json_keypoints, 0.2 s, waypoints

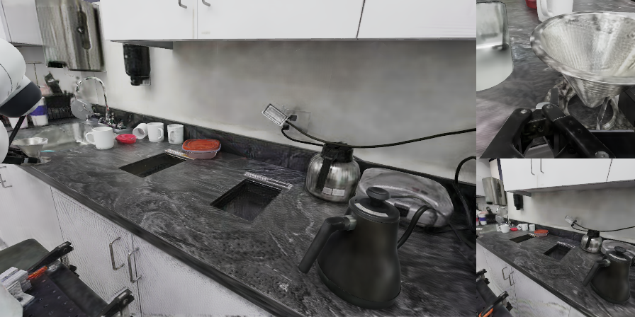R 323 612 15, 90 -24 -36, -26 -97 0, 64. Camera 2 -500 379, 80 48 -35, 53 -85 6
{"arm": {"points": [214.9, 640.8, 57.9, 334.0, 652.9, 14.9, 312.5, 571.2, 15.3]}}

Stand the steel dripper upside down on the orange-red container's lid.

{"arm": {"points": [219.6, 633.4, 61.6, 338.0, 648.2, 17.6, 318.3, 566.1, 17.8]}}
